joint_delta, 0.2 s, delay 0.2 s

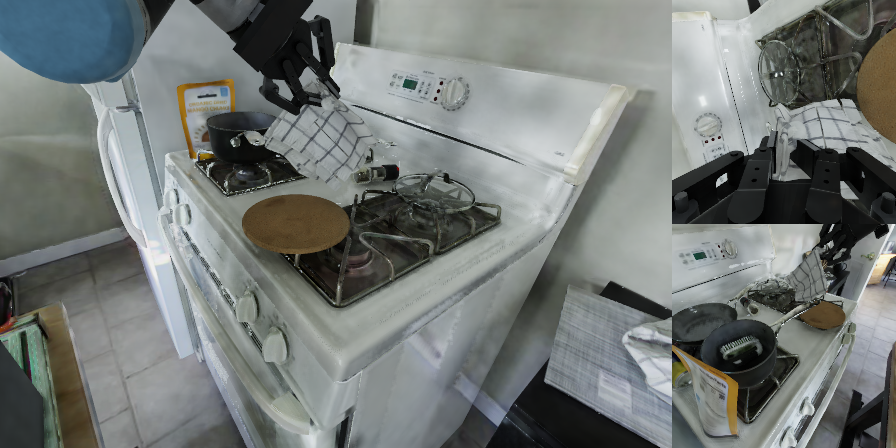R joints -195 -96 138 -180 -79 91, 523 49 246, 76 -1 -65, -64 19 -75, 12. Camera 218 -366 341, 54 65 -53, 79 -61 6

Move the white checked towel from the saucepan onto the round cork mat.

R504502558437497503488
